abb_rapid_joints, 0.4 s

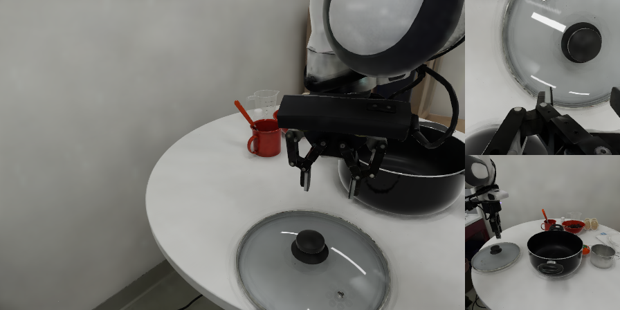R joints 12 7 1 -146 -4 153 63, 446 109 131, 0 0 -100, 72 70 0, 60. Camera 141 382 418, 82 -31 -49, -39 -92 -7
MoveAbsJ [12.4,7.0,0.9,-145.8,-4.3,152.8,62.9], vmax, fine, tool0;
g_MoveTo 60.1;

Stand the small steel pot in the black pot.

MoveAbsJ [7.8,4.5,-2.5,-145.5,-2.5,150.2,56.6], vmax, fine, tool0;
g_MoveTo 59.4;
